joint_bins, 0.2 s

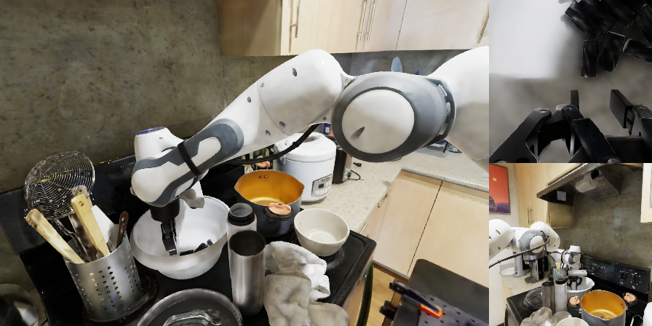R joints 11 55 7 -70 -5 122 -43, 717 211 39, 0 -1 -100, -86 51 0, 34. Camera 205 443 542, 62 -66 -42, -73 -68 -2

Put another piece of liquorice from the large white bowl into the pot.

128 129 128 129 128 128 128 109
